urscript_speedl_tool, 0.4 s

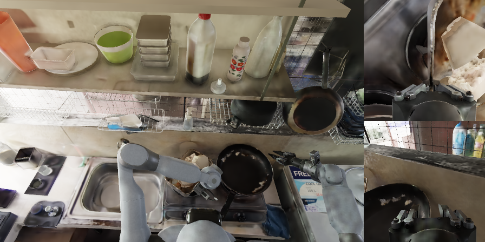R 537 942 603, -51 48 71, 83 8 55, 40. L 133 1050 505, 0 89 45, -74 -30 60, 7. Camera 1257, 1 74 67, 100 -1 0

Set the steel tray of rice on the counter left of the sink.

speedl(in_tool([0.001, 0.000, 0.000, 0.00, 0.00, 0.00]), a=5) # right
rq_move(142) # right
speedl(in_tool([0.045, 0.114, -0.085, -0.16, -0.15, -0.37]), a=5) # left
rq_move(255) # left
